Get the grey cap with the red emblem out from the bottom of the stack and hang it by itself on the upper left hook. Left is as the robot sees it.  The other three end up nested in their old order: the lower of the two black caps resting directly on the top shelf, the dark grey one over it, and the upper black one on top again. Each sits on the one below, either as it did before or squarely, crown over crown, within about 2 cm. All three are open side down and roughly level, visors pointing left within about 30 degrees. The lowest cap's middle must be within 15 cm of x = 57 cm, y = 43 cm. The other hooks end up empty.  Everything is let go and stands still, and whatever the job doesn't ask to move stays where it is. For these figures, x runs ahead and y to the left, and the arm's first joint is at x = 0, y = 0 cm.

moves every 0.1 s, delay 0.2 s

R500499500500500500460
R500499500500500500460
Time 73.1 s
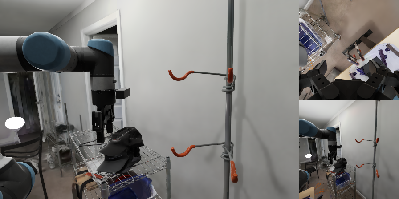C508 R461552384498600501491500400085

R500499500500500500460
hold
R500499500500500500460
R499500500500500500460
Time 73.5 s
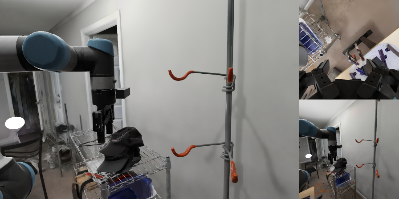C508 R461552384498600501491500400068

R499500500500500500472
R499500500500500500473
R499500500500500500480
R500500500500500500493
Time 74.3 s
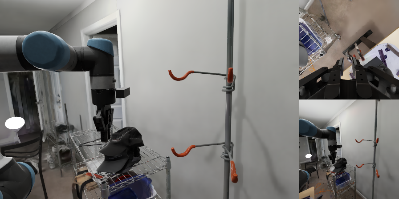C508 R461551384498600501491500400018

R511488520
R523476543499499500500
R533465572498498500500
R539460603497497499500
R531468590497497499500
R527472610497497499500
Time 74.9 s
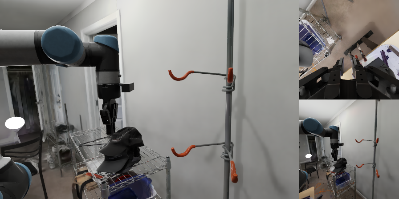C508 R465546393498600500492500400018

R519478624498497499500
R512485602498498499500
R504490611498498499500
R497496605498498499500
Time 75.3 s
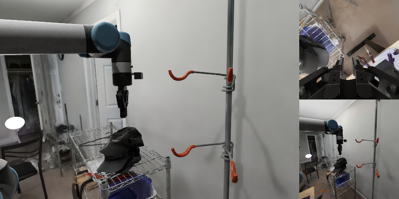C508 R473539418499600498495498400018

R494499590
R494501565
R495502540
R497502522
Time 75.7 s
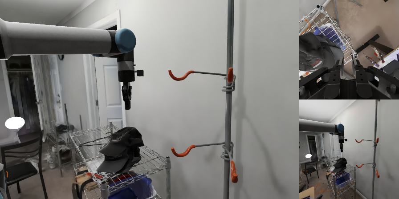C508 R473537442500600496496496400018

R499501510
R500501505
R500501502
hold
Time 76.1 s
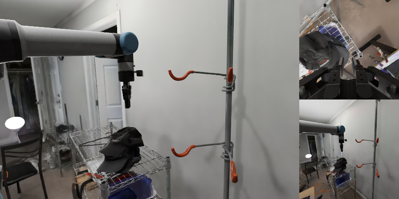C508 R472537450500600496497496400018

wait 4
R502500504
R505501517500502499500
R510504537500504499500
R515508561500507498500
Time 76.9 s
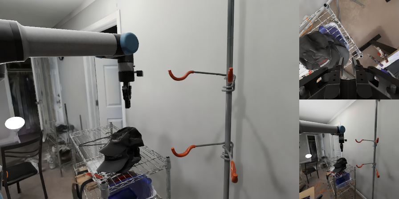C508 R472537450500600496497496400018

R518515585499509498500
R517524606499512497500
R512536624499514497500
R506532600499511497500
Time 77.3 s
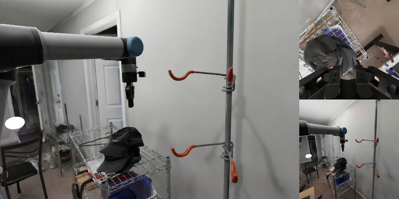C508 R476539463501600495492496400018

R499542607499512497500
R490553610499513497500
R480565618500514497500
R481555594500511497500
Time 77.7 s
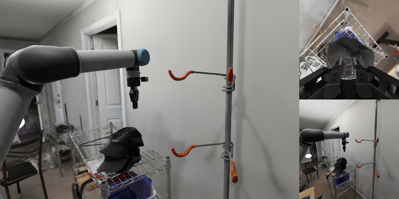C508 R478547489503600494481495402018

R474561592500511497500
R468564585500511497500
R465565580500511497500
R464562570500510497500
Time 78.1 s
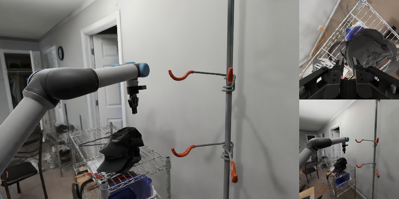C508 R474561514505600494471495404018

R470550553500508498500
R479534534500505499500
R487521519
R493511510
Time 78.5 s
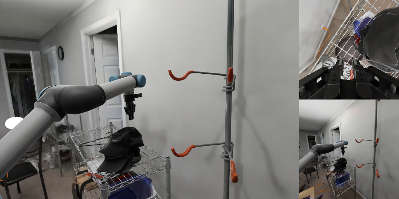C508 R466575532507600493463496407018

R497505504
R498503502
R499501501
hold
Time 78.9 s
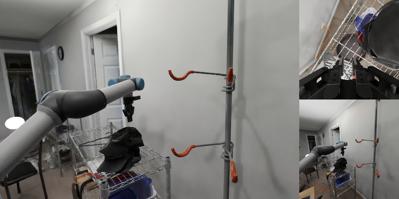C508 R464578535507600493462496408018

hold
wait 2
R507523494495498502500
R520573477482495506500
R531620458471491511500
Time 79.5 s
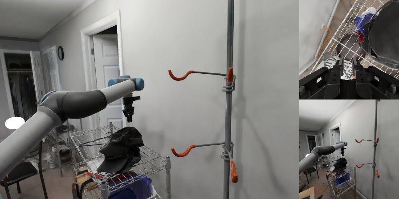C508 R464579535507600493462496408018

R529609460473492511500
R527605457474492511500
R518571468482495508500
R512545478489497505500
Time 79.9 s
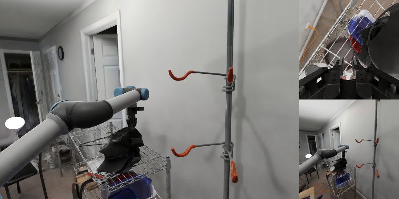C508 R469600529501597476468477408018

R508524487494498503500
R505512493497499502500
R504505496
R504502498
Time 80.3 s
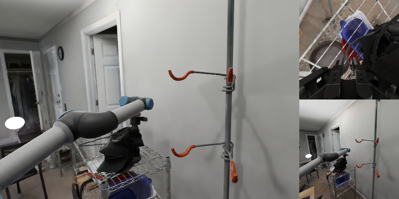C508 R472613523497593465472465411018

R503501498
R502500499
hold
hold
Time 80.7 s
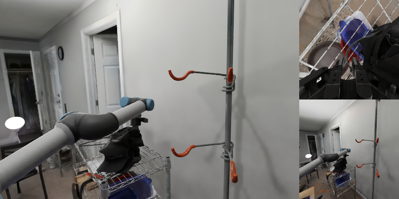C508 R472615522496593463473464411018

hold
hold
R500498501
R500497501
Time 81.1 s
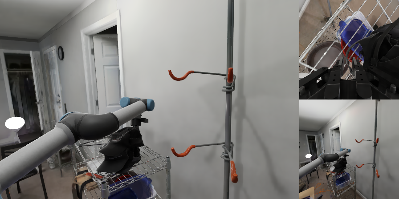C508 R473615522496593463473464411018

R500498501
hold
hold
hold
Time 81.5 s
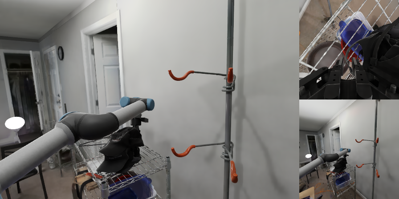C508 R473614522496593464473464411018

R499502500
R499502500
R499502500
hold
